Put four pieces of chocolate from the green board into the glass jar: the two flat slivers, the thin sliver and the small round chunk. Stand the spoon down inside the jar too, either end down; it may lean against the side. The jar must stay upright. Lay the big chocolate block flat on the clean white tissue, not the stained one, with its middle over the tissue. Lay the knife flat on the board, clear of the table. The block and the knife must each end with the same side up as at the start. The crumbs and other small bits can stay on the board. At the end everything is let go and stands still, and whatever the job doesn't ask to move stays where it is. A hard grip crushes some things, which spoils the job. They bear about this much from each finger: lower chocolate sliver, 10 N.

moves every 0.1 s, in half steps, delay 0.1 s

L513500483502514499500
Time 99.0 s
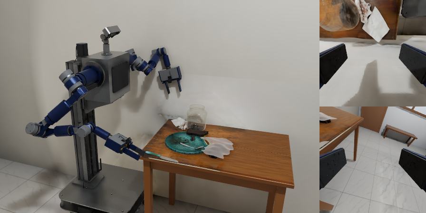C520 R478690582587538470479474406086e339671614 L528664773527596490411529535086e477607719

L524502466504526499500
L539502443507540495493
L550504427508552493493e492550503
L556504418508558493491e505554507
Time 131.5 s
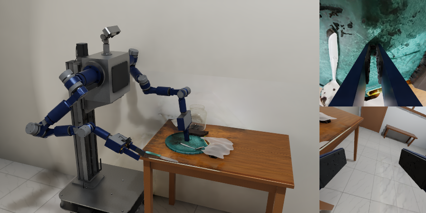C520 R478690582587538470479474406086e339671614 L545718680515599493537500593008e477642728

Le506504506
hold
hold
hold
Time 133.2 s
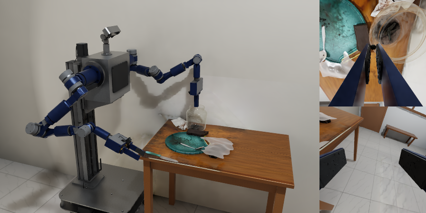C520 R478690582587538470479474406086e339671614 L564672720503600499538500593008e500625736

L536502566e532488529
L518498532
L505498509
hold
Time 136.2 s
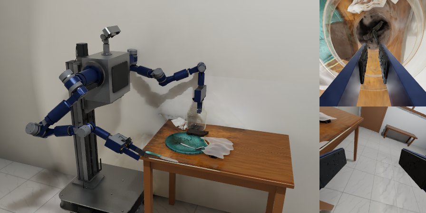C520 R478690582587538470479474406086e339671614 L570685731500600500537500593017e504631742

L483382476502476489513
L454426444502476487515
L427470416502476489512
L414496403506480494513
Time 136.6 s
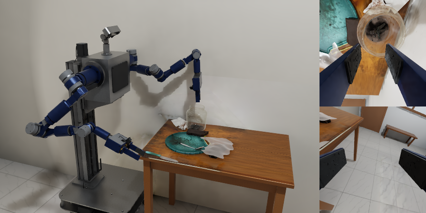C520 R478690582587538470479474406086e339671614 L563665722509600502520496598040e498623734

L416504401509482495510
L423532411510476492518
L434556422511472490515
L464592460510474492517
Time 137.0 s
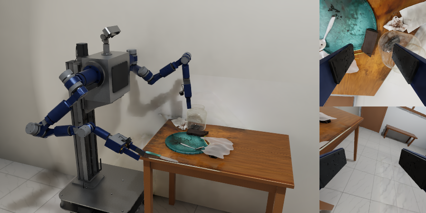C520 R478690582587538470479474406086e339671614 L546669703513599510500490599064e483626724

L497616497510476492513
L512622515505478490511
L518620519500484487508
L515596518497492492500
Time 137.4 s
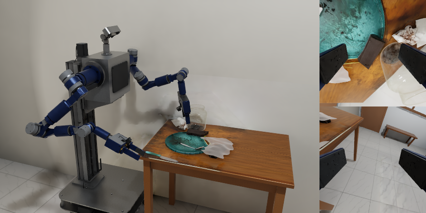C520 R478690582587538470479474406086e339671614 L545693701518597518482486597085e474635724

L514570516496498495500
L512540509494500494500
L505520502494500494500
L501510502
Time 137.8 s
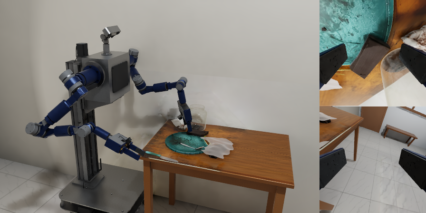C520 R478690582587538470479474406086e339671614 L548706704522596515478490597086e470642726

hold
hold
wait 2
L508518506
L515538514
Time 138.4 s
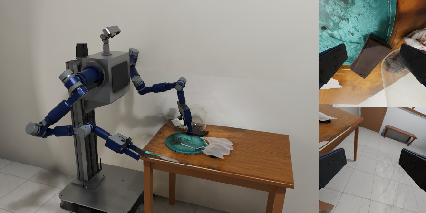C520 R478690582587538470479474406086e339671614 L549707704523596514478491597086e469643726

L514540514
L509536507
L506526504
L505518502
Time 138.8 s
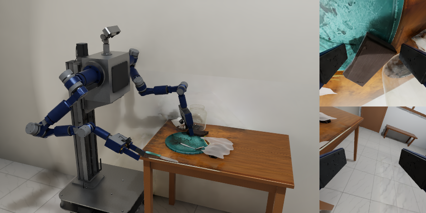C520 R478690582587538470479474406086e339671614 L552714706524596514478491597086e471645728

L499508485498498501500
L492502473496496501500
L491502469493496505493
L490502467492494507493
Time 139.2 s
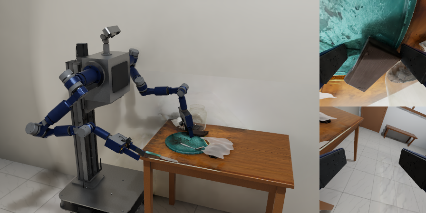C520 R478690582587538470479474406086e339671614 L551717703522597512476493597084e472644728

L492502467491494510490
L495502468490494512492
L497500469490494514500
L501500468491496516500
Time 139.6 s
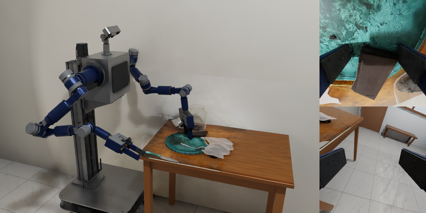C520 R478690582587538470479474406086e339671614 L549718695513599506473498596074e478642729

L505500483494498508500e543492521
L504498499e512506510
hold
hold
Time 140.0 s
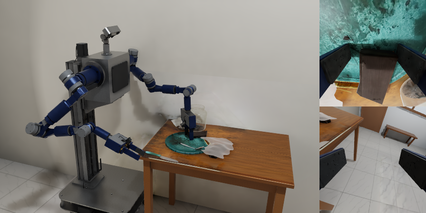C520 R478690582587538470479474406086e339671614 L549717692508600503471500596074e486640732

hold
L513500506497504503500
L523500511494508506500
L527500511491506505500
L526498508493506505500
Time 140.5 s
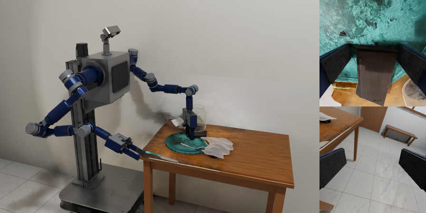C520 R478690582587538470479474406086e339671614 L552718694505600500475502597074e490640734

L515498505497504503460e528498520
L505498502498500501460e510504511
L501500502500500500460
L500500500500500500460
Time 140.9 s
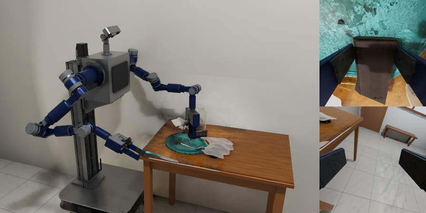C520 R478690582587538470479474406086e339671614 L555717694504600497477504597060e494639737

L500500500500500500460
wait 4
L499470498
L499442498
L497408486
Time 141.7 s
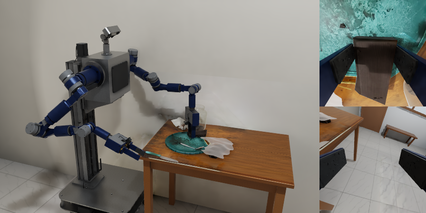C520 R478690582587538470479474406086e339671614 L554714694503600497477503597060e494638736

L494384479
L498372484500498500490
L501368491500494500490
L506376521501494502490
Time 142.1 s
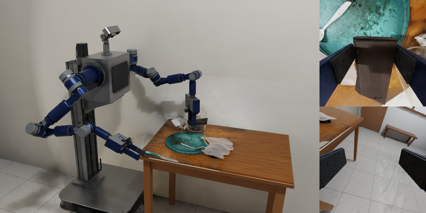C520 R478690582587538470479474406086e339671614 L553689691503600497476503597060e495628733

L507384549499494503490
L512428587499492503490
L516472617501494502490
L500494630501492504490
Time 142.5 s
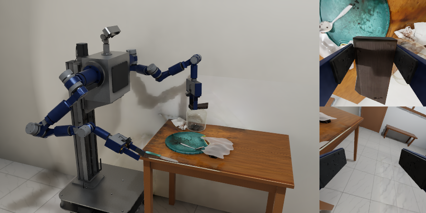C520 R478690582587538470479474406086e339671614 L555669705501600497472504596060e497623733

L488498627499492504490
L460504620499492504490
L437504614501492502490
L415506596499492503490e466552499
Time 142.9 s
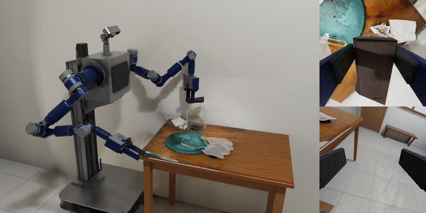C520 R478690582587538470479474406086e339671614 L550668732499600497466503594060e496633737

L401508584499492504490e460546495
L402530576501492504490
L408554569501494504490
L442592544
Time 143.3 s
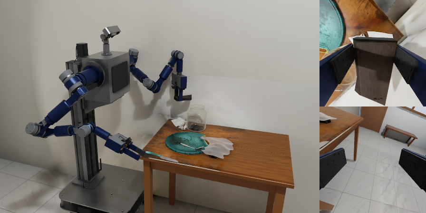C520 R478690582587538470479474406086e339671614 L530672751498600496462503592060e488645737

L473624520e411538477
L487628507e413524472
L493624498
L496596499
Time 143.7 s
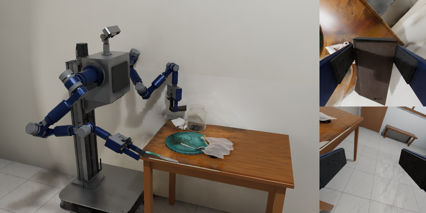C520 R478690582587538470479474406086e339671614 L525697755498600497460502592060e472655736

L496570499
L499534498
L498508501
hold
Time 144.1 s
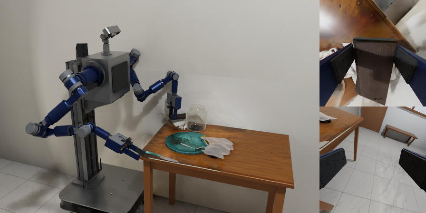C520 R478690582587538470479474406086e339671614 L524709755496600497461502592060e466659736

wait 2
L502518499
L500536500
L498534501
L500526500
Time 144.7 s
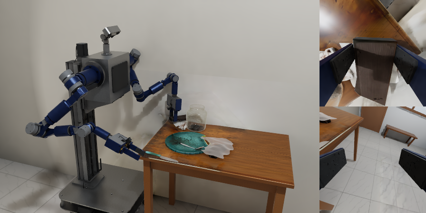C520 R478690582587538470479474406086e339671614 L525714755497600497461502592060e465659737

L500512500500500500516
L500502500500500500516
L500500500500500500510
hold
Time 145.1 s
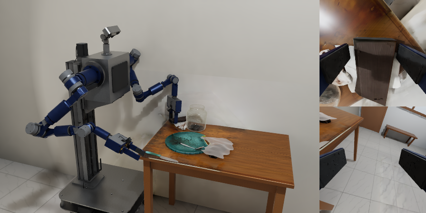C520 R478690582587538470479474406086e339671614 L525716755497600497460502592076e464660737

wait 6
L500470500
L500440500
L504436464504512505494
L509440431507524508494
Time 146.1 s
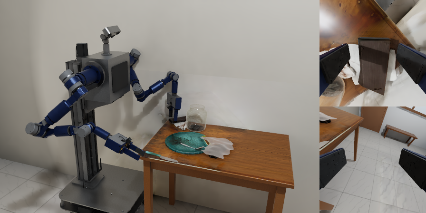C520 R478690582587538470479474406086e339671614 L525708754496600497462501593075e466658736

L515466399506534506490
L518490379508542504491
L516496373508546504489
L518496372505544502491
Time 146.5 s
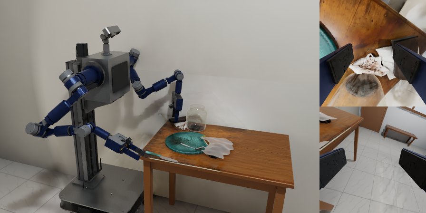C520 R478690582587538470479474406086e339671614 L528702732492600505489494599062e469651731

L520496372501546497488
L522494371497546492490
L519496370492544488489
L520494372486544486491
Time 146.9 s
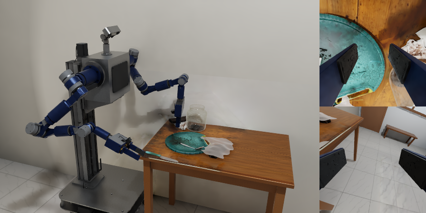C520 R478690582587538470479474406086e339671614 L532702703497600507523493597047e473643728

L517496371486546484488
L519496370482546481490
L522504377482546481488
L522516384485548482490
